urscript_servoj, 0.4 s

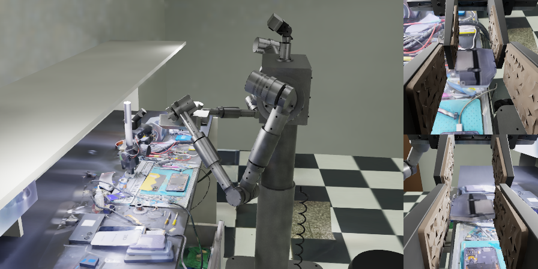R joints 110 -91 -104 -93 107 57 -78, 342 11 224, 1 100 -4, 100 -1 1, 26. L joints 65 108 -79 -116 -58 84 36, 343 43 235, -1 -88 -47, -100 1 0, 35. Camera 36 1767 843, 13 -93 -34, -99 -14 0
servoj([1.9153, -1.5912, -1.8230, -1.6150, 1.8669, 0.9925, -1.3622]) # right
rq_move(169) # right
servoj([1.1285, 1.8807, -1.3862, -2.0186, -1.0068, 1.4713, 0.6293]) # left
rq_move(142) # left

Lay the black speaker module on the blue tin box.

rq_move(195) # right
servoj([1.1006, 1.8694, -1.4056, -2.0347, -1.0229, 1.4952, 0.5960]) # left
rq_move(141) # left
